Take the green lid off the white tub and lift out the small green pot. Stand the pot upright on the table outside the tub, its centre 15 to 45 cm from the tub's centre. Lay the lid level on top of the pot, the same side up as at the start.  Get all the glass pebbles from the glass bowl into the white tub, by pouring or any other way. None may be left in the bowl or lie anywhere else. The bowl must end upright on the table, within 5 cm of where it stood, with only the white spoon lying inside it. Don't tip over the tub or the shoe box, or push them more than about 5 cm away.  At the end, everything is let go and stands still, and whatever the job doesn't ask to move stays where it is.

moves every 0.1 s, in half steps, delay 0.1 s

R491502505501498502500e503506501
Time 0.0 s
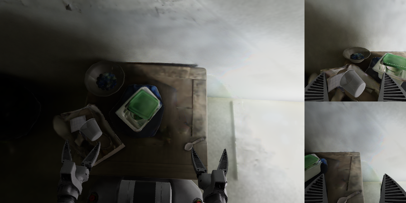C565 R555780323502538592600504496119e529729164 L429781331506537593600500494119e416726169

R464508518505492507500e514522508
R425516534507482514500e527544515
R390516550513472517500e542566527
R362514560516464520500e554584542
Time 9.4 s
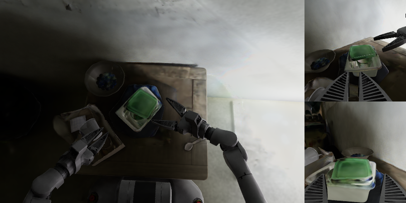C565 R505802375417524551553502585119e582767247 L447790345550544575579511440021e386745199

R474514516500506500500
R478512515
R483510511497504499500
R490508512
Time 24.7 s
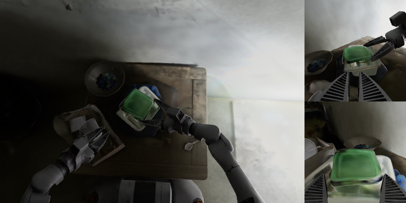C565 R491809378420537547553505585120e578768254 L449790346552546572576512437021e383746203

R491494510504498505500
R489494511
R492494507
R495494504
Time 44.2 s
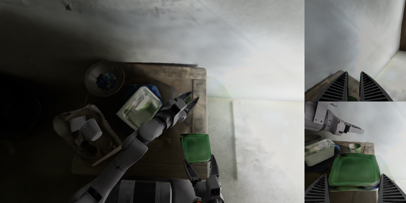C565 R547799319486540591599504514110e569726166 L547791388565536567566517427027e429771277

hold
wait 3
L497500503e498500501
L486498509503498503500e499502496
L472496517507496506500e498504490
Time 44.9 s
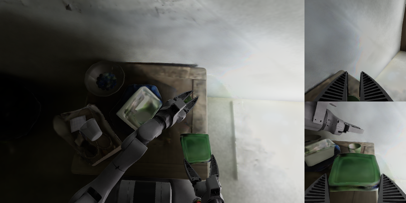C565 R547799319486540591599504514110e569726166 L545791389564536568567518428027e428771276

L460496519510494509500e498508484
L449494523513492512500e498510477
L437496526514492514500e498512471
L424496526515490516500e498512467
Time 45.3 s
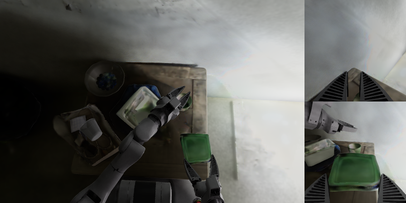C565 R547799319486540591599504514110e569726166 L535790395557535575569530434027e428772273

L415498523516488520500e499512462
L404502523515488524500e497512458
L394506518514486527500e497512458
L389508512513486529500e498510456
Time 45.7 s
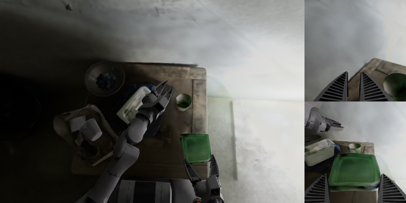C565 R547799319486540591599504514110e569726166 L514789402543533584568549445027e427775265

L385510507510486533500e498510454
L383512501508486533500e498508456
L381512495506486534500e498508454
L381516489504486535500e498506456
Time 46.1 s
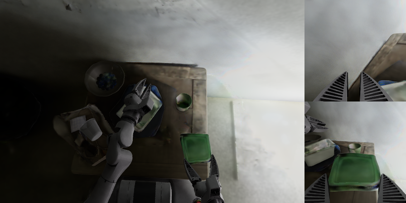C565 R547799319486540591599504514110e569726166 L488790404525534591559569458027e426777256

L387516483502486533500e497504458
L396516479499486530500e499504462
L404512478498488529500e501502468
L418510480498490524500e500502470
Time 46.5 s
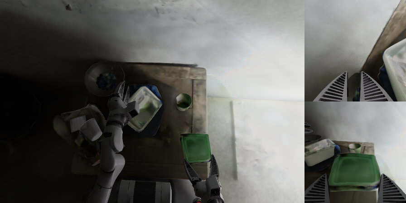C565 R547799319486540591599504514110e569726166 L463792402506536593544583465027e425777248

L435510480497490520500e500500477
L453508483497492514500e500500483
L472506489498496507500e500500489
L488504496e500500494
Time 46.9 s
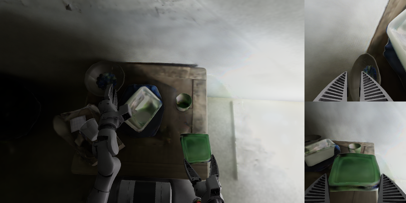C565 R547799319486540591599504514110e569726166 L450793398495537593535588467027e425778244

hold
hold
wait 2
R496502518 L499506498498502501500
R492502537 L497512497496502501500
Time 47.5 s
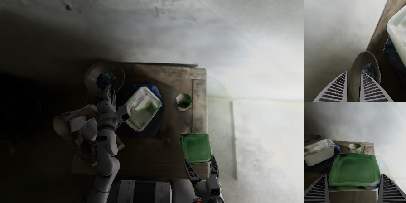C565 R547799319486540591599504514110e570727167 L449793398495538593534588466027e425778243

R490502559 L497518497494502502500
R487500573 L497522497492504501500
R486496571 L496520500494504500500
R487494573 L496522500494504500500
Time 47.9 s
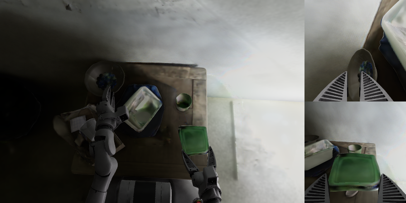C565 R545801330486541590599504514110e571738174 L448797397496541591532587462027e423777244

R488496575 L495528498490506502500
R489498574504500499500 L495530498490506502500
R490500576 L496530500491506504500
R491500578 L495534498490508502500
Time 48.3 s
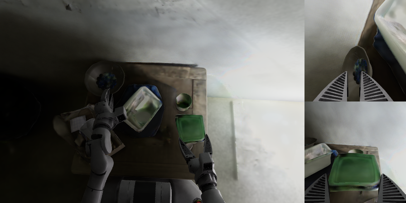C565 R542801343485540591599504514110e572751185 L446802397498547589529585456027e420777245

R490498576 L493534498490508502500
R490498576 L494534502490506502500
R491498578 L496536508490506502500
R493496577 L495534510492504501500
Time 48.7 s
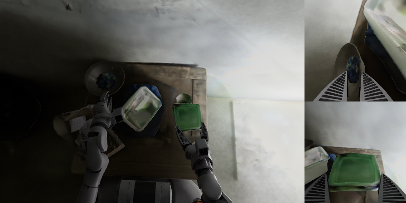C565 R540802358485539591599504514110e571762198 L444808397501553585526582449027e417776246

R492496576 L498530518494504502500
R491496574503502501500 L502526523
R493496567 L502522523
R495498549 L502514516
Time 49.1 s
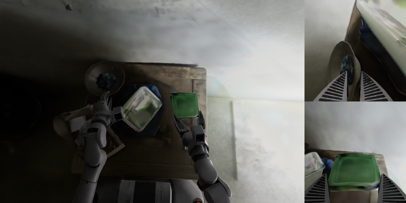C565 R538802372486539591599504514110e569769211 L444814400502556583523581446027e415776250

R497510531 L502512516
R497522520 L503510518
R498520518 L504510516
R497512516 L505508513
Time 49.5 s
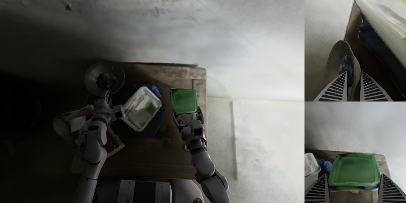C565 R537805377486539591599504513110e567772218 L443817403502556583523581446027e416776253

R497508514 L504506511
R498506511 L504504509
R497506510 L503504507
R497506510 L503504507
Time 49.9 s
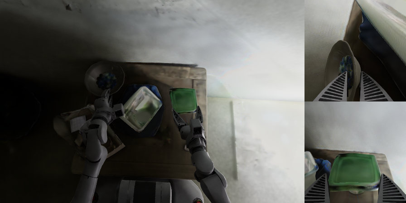C565 R537808379486539591599504513110e566772219 L444818405502556583523581446027e416776254

R497504510 L503504507
R497504510 L505504507
R496502508 L504504505
R498500505 L503502503
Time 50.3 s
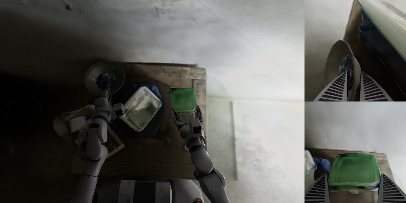C565 R537810381486539591599504513110e566773220 L443819406502556583523581446027e416776255

L503500503
hold
hold
hold
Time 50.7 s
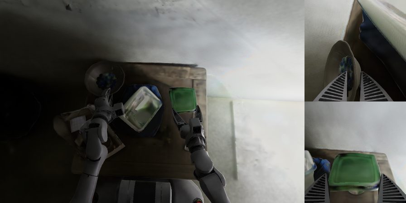C565 R537810381486539591599504513110e566773221 L444819406502556583523581446027e416776255

hold
hold
hold
R500498500500500500514 L500500500498500501474
R500498500500500500511 L500500500498500501474
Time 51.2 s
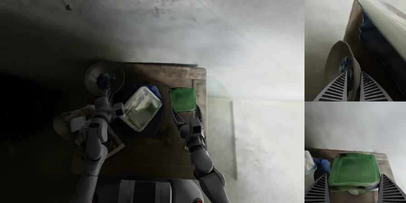C565 R536810381486538591599504513111e566773221 L444819406502556583524580445018e416776256

R500500500500500500507 L499500498500500500491
L499500498500500500492
L499500498500500500492
L500500500500500500492
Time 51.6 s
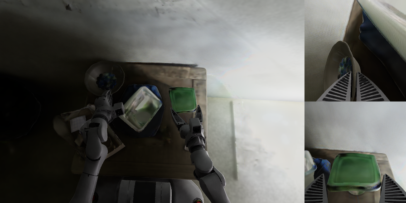C565 R536810381486538591599504513119e566773220 L444819406502556583524580445009e416776256

R501498480
R505496462
R514500439498504501500
R516502428497506499500
R514504429496506500500
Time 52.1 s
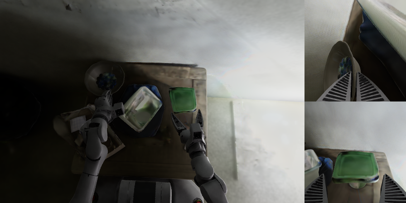C565 R537808373487538591599504513119e566770213 L444819406502556583524580445009e416776256

R516504430492518501500 L499496498
R519504425489530500500 L499492498
R506508447492520501500 L500492500
R506510453492520501500 L498484501
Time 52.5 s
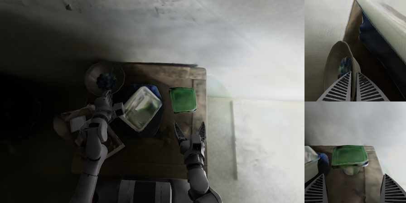C565 R540808360499542591600505499119e561767202 L444818406503556583524580445009e416775256

R513508444489530500500 L497476499
R511510438486534503500 L498468501
R514512439486534503500 L498464501
R516522445487532500500 L497458499
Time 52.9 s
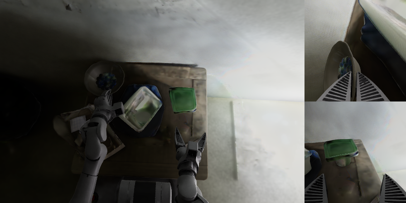C565 R542809350517548586598504478119e550766197 L444815405503557582524579444009e416775256

R517526455487528500500 L498456501
R513524467490522502500e412486488 L499462503
R511524477494516500500e415482489 L500470504
R502534478493514503500 L500474504
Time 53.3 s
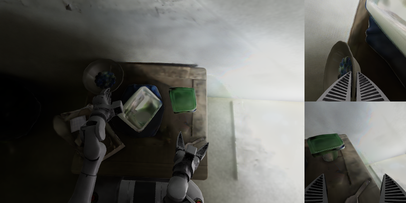C565 R545811343532553579592502461119e536765195 L444810404503557582524579444009e415775256

R504530482494510502500 L500476504
R508518488496510501500 L501478504
R509514490496508500500e448484498 L501480502
R505512492498506501500e444480498 L499482503
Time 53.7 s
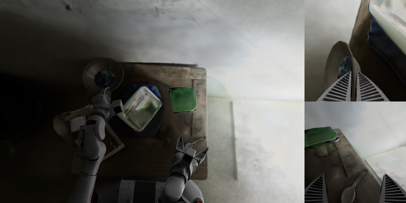C565 R546815341537555575589502455119e528763194 L444807404503557582524579444009e415775256

R503522486494506502500 L500484504
R508518488496506500500 L500484504
R509514490497506499500 L500482504
R508510493e477490502 L500484504
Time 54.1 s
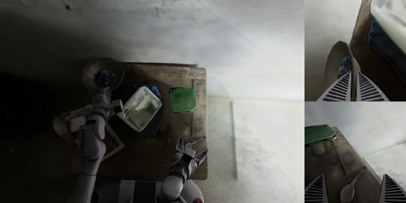C565 R546818339539557573588502452119e521761195 L444806403503557582524579444009e415775257

R507506495e479492501 L500488504
R504508494 L500490504
R504506494 L500490504
R505504496 L499492503
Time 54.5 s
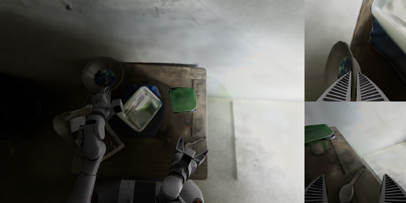C565 R547818339540557572587502451119e518760195 L444805403503557582524580444009e415775257

R505504496 L499494503
R503502497 L499496503
hold
hold
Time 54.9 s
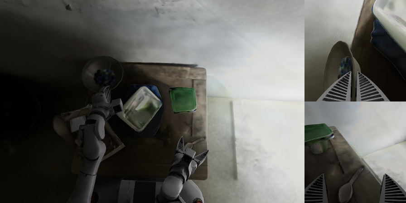C565 R547818339540557572587502450119e518760194 L444804404503556583524580445009e415775257

hold
hold
R503504503500502500460
R505506507500500500460
R506502511500500500460
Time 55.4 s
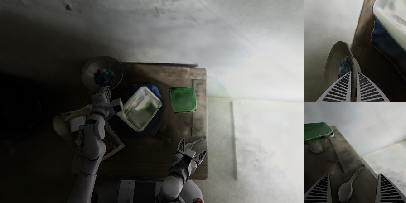C565 R547819338540557571587501450088e518760195 L444804404503556583524580445009e415775257

R502502512500500500460
R500506511500498500470
R502506510501498502493
R501504508
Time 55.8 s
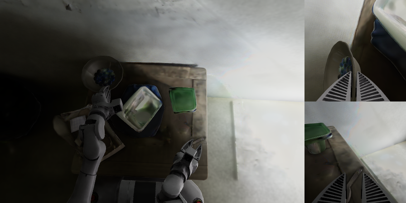C565 R549820340541557572587501450033e518761196 L444804404503556583524580445009e415775257

R499504509
R499506509
R500508511
R500508511
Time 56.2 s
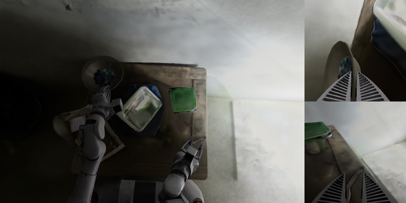C565 R549821341540557572587501450034e519762197 L444804404503556583524580445009e415775257

R500506513
R500504513501498502500
R500504513
R500506511
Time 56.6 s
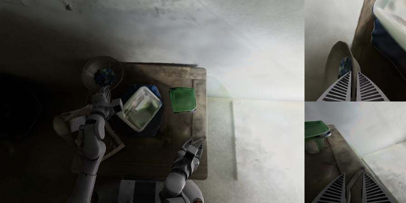C565 R550823343540557572587501451034e519763199 L444804404503556583524580445009e415775257

R499508509
R502508510
R502508510
R500506511
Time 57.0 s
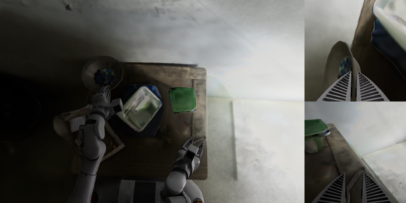C565 R551825344540557572587501451034e519764200 L444804404503556583524580445009e415775257

R500502511500498500500
R499502509e512508504
R497504503
R499504503
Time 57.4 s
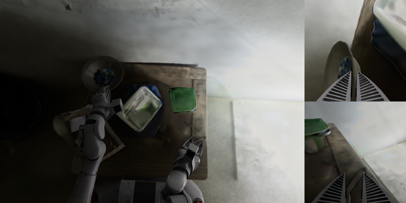C565 R551825345539557572588501452034e520764201 L444804404503556583524580445009e415775257

R497502503
R497500503
R499500503
R499502503
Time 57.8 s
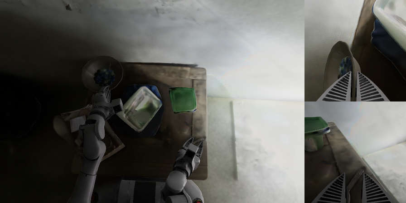C565 R551826345539557572588500452034e521765201 L444804404503556583524580445009e415775257

R497502503
R497502503
R499502503
R499504503
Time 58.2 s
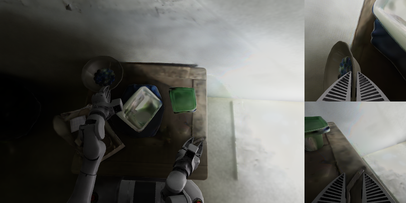C565 R551827345539557572588501452034e521765201 L444804404503556583524580445009e415775257

R500500500
hold
hold
hold
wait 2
